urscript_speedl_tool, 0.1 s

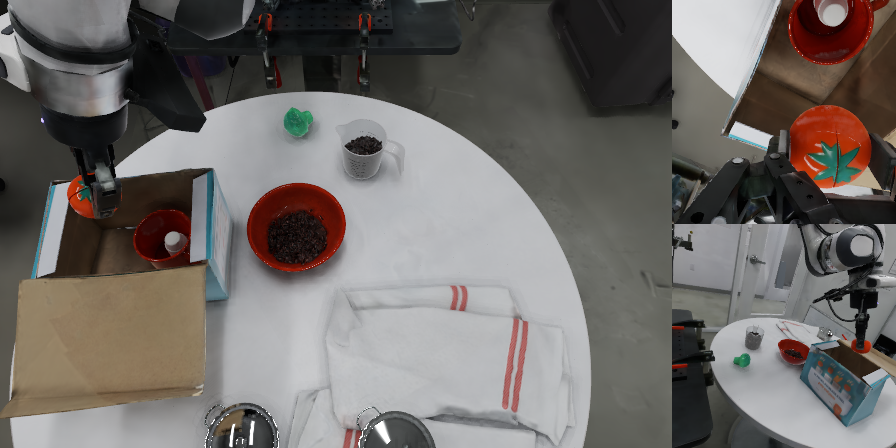R -299 458 277, -35 93 -15, 50 5 -87, 54. Camera 685, 0 89 45, 100 0 0

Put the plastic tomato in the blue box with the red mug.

speedl(in_tool([-0.010, -0.003, 0.002, 0.00, 0.00, 0.00]), a=5)
rq_move(210)
